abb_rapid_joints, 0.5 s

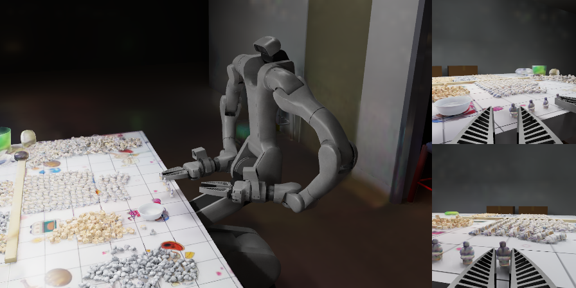R joints -97 -55 -66 -102 8 44 -58, 128 -133 15, 97 22 1, 22 -97 1, 20. L joints 114 67 58 -110 1 -51 52, 21 113 59, 89 -45 2, -45 -89 0, 32. Base. Camera 467 1606 805, -30 -89 -34, -95 31 0
T_ROB_R: MoveAbsJ [-97.2,-55.3,-66.2,-102.1,8.3,43.6,-58.0], vmax, fine, tool0;
T_ROB_R: g_MoveTo 19.7;
T_ROB_L: MoveAbsJ [114.2,67.5,57.5,-110.4,0.8,-50.8,52.0], vmax, fine, tool0;
T_ROB_L: g_MoveTo 32.4;
Set_base [0.0,0.0,0.0];

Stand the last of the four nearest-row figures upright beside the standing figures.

T_ROB_R: MoveAbsJ [-97.3,-54.9,-66.2,-101.2,7.7,44.3,-58.0], vmax, fine, tool0;
T_ROB_R: g_MoveTo 33.8;
T_ROB_L: g_MoveTo 33.2;
Set_base [-0.1,0.0,0.0];
